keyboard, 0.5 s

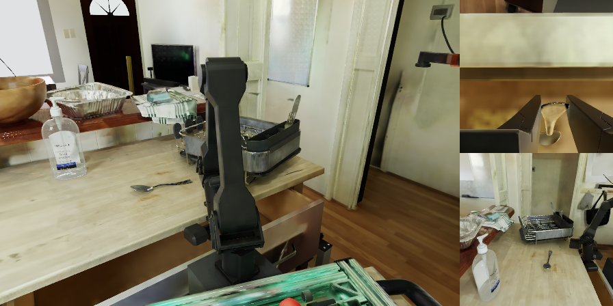R -17 533 608, 11 98 -16, -82 0 -58, 16. Camera 451, 0 39 92, 100 0 0

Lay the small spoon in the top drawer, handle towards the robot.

> d2 f24 w3 i2 e1 j1 x16
